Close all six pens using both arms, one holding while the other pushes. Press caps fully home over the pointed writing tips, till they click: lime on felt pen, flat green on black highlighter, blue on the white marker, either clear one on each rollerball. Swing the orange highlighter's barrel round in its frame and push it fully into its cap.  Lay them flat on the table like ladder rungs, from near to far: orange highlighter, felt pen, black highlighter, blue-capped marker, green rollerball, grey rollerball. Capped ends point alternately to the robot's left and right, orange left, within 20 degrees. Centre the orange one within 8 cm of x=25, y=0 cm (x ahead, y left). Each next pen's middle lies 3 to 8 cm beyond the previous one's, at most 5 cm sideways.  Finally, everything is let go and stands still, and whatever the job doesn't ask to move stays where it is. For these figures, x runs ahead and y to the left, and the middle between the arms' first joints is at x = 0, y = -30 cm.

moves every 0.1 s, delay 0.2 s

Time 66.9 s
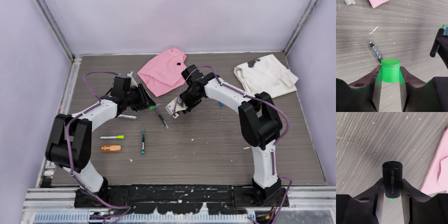C561 R513728387460590515444463574025 L476720386552565555574434507025

R463419499534485549490 L528448526505508455490
R464414493537482550490 L526452523502512457490
R466413487539478549490 L524452522501516461490
R469412482541476547490 L523446524502518464490
R473415481541475542490 L521443524504518470490
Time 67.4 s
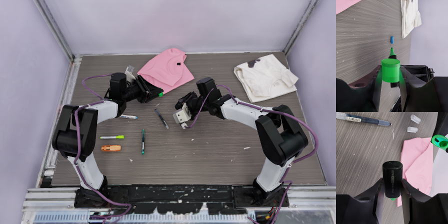C561 R504718380423559525462427557025 L487710394577532555534406508025

R478420478540475538490 L517447521504518475490
R482430484536477531490 L512456515504515482490
R487446490531480525490 L508465510504513486490
R492461499523486517490 L504473503503509491490
R496468507518490513490 L501478500504506494490
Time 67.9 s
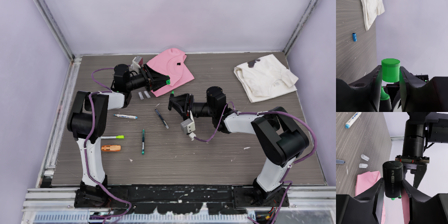C561 R494704373402517512486404522025 L495699403591507540504400507025

R498469512515495510490 L499481499504504496490
R500470515513499508490 L499483499504502497490
R502475511510501506490 L499485501504502498490
R503477508509501505490 L498487502503501498490
R503479507508501505490 L498488502503501499490
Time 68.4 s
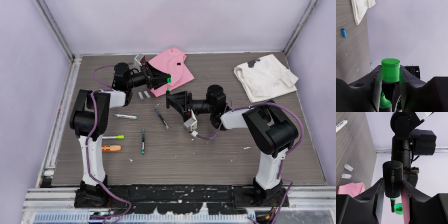C561 R492701375400507503493401512025 L496696402594502535499400507025

R503479508508501505490 L498488502503501499490
R503479508508502505490 L498488502503501499490
R503479508508502505490 L498488502503500499490
R503482507507502504490 L498489503503500499490
R502486504505501503490 L498491503
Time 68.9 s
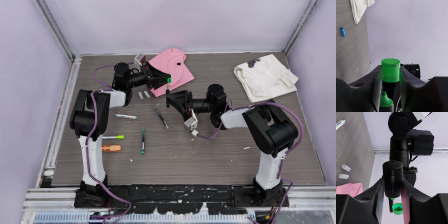C561 R492699375400506502494401510025 L496696402594501534499400506025

R501491502504501502490 L498492502
R500495500 L498495502
R500497500 L498497501
L499498500
L500498500
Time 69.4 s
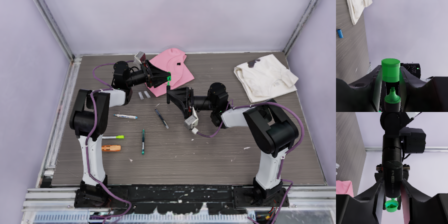C561 R493696377400502504498400504025 L496694402594500534498400504025

L500498500
L500498500
L500498500
L500498500
L500498500
L500498500
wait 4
R500501499
hold
R501501500 L502500499
R503501502 L503501498
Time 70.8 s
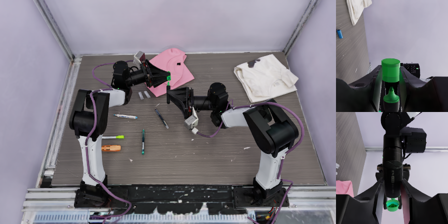C561 R493696377400503504498400504025 L496693402594499534498400504025

R504501503500501500490 L505501497500501500490
R505501504 L507501495
R507501507500502500490 L510502494500503500490
R508501508500503500490 L512502492500503500490
R508501508 L513502492499503500490
R508501507 L513502492499503500490
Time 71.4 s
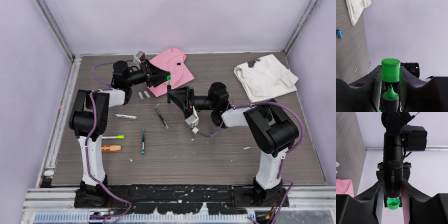C561 R494696378400503505498400504025 L496693402594499534498400504025

R506501505 L512502492499503500490
R504501503 L509502494
R503501503 L507502495
R503501503 L507502495
R503501503 L507502495
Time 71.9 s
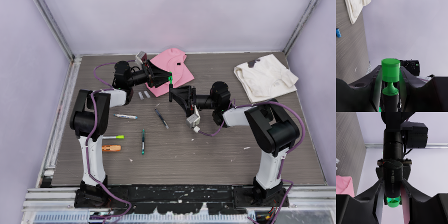C561 R495696379400503506498400504025 L497693401595499532498400504025

R503501503 L507502495
R503501503 L506502496
R502501503 L504502497
R501501502 L501502499
hold
R499502499
R499502499
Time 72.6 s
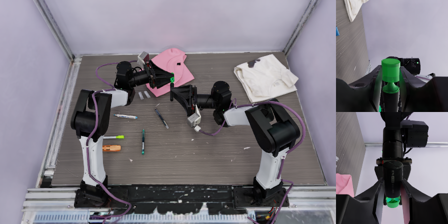C561 R496696380400502507498400504025 L499693400595499531498400504025

R499502499
R499501499
hold
hold
R499502499
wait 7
R500501505
R500501510
R503501522500504500490 L503502493500504500490
R506500532500508500490 L505502486500507500490
R515499543500515500490 L509503472500515501490
R524498554500524501490 L513503458500522501490
R535498565500532501490 L515504444499529501490
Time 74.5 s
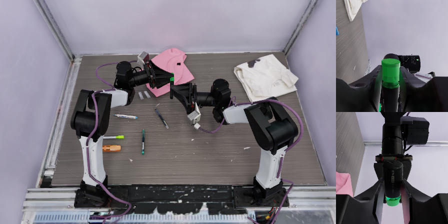C561 R496695383400502507498400504025 L499693400595499530498400504025

R545496577500539501490 L517505430499536501490
R550495582500542501490 L518505425499540501490
R555494586501545502490 L517504421499542501490
R554494586501545502490 L517504421499542501490
R554494585501545502490 L517504421499542501490
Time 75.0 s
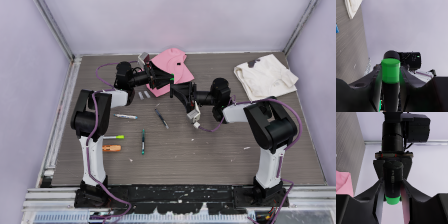C561 R496696384400502507498400504025 L499693399596499529498400504025

R542495571500536501490 L515503437499533501490
R530496556500528501490 L513502452499525501490
R519498539500519501490 L509502470500516501490
R509499523500510500490 L505501487500507500490
R504500512500504500490 L501501497500502500490
R499500502500499500490 L497500507500496500490
R497501501 L495500508500496500490
R495500499500498500490 L493500509500496500490
R494500498 L493500508500496500490
R493500498 L493500508500496500490
R494500499 L493500508500496500490
R494501499 L493500508500496500490
R495500499 L493500508500496500490
R495500499 L493500508500496500490
R495500499 L493500507500497500490
R495501498 L493500507500497500490
R495501498 L494500507500497500490
R497501498 L496500506
R498501498 L497500505
R499501498 L498500505
R499501498 L498500505
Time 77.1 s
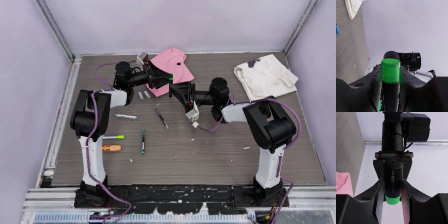C561 R495696384400502508498400504025 L498693400596499530498400504025

R499501498 L498500504
R499501498 L498500504
R500501498 L499500504
L499500504
L499500504
R500500498 L499500504
R500501498 L499500504
L499500504
L499500504
R503500501500500500534 L503500501
R506500504500501500534 L507500498500500500490
R506500504500500500531 L507500498
R506500506 L511500487500507500490
R511501505 L515500479500512500490
R515500504499503500500 L516500477500514500490
R524503502495505499500 L514501477500514500490
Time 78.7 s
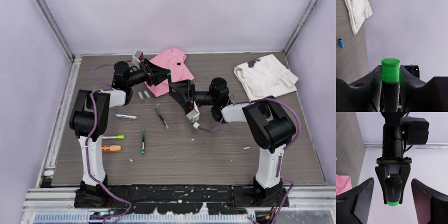C561 R494696383400502504498400504058 L496693406591499542497400504025

R533505502491507498500 L513501478500515501490
R540506505481512496500 L507503481498512501490
R541505507474516495500 L502504484496510501490
R540511510462522493500 L493510483491504502490
R539520512453527491500 L485515482487498503490
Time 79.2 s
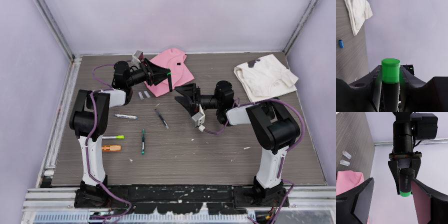C561 R501701381400506506495401515058 L495693406591500542498400504025

R542528515445532490500 L473525473478490506490
R545533514440536489500 L466528465472483508490
R549535513438539488492 L456533456466477512490
R550533513439541488492 L449538450462473515490
R550526513442543488489 L443545444458471519490
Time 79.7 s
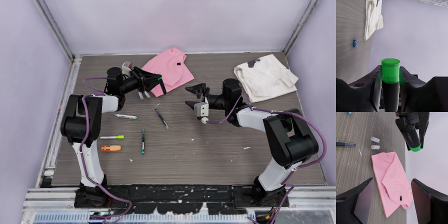C561 R512706381406524524496423563057 L483701404580516558500404527025

R552524511444545488494 L440552439454471522490
R553523508446547488490 L439554435452472525490
R554523506448549487493 L439556431450474527490
R555526506449551485491 L439555429448477529490
R556531504449552484495 L438548432448480530490
